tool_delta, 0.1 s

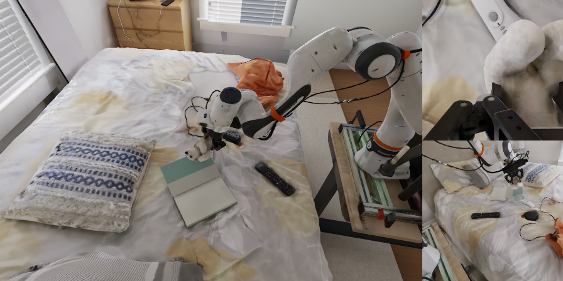R -4 802 709, -21 95 23, 59 31 -75, 53. Camera 962, 0 74 67, 100 0 0

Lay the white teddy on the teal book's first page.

R472526486502503505460
